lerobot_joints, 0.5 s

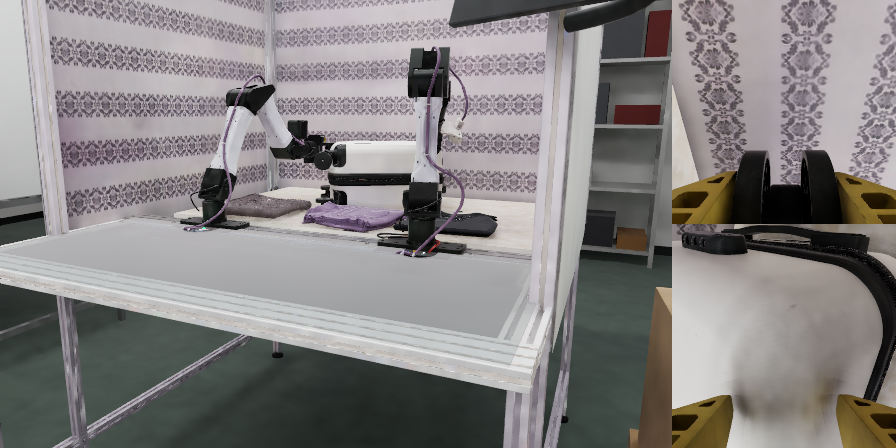R joints 12 97 84 -34 -12 78, 447 -169 202, 60 34 -73, -64 -34 -69, 50. L joints -3 117 64 51 -4 -92, 575 259 182, 100 -2 -4, 4 1 100, 43. Camera -1213 -687 312, 88 44 -20, 45 -89 0
{"right_j1.pos": 11.5, "right_j2.pos": 97.1, "right_j3.pos": 84.2, "right_j4.pos": -34.3, "right_j5.pos": -12.4, "right_j6.pos": 78.1, "right_grip.pos": 54, "left_j1.pos": -3.1, "left_j2.pos": 117.1, "left_j3.pos": 64.3, "left_j4.pos": 50.9, "left_j5.pos": -4.4, "left_j6.pos": -91.7, "left_grip.pos": 46}

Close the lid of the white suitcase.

{"right_j1.pos": 9.5, "right_j2.pos": 100.7, "right_j3.pos": 89.0, "right_j4.pos": -35.5, "right_j5.pos": -15.8, "right_j6.pos": 74.0, "right_grip.pos": 54, "left_j1.pos": -5.1, "left_j2.pos": 111.0, "left_j3.pos": 57.9, "left_j4.pos": 48.4, "left_j5.pos": -9.8, "left_j6.pos": -93.1, "left_grip.pos": 0}
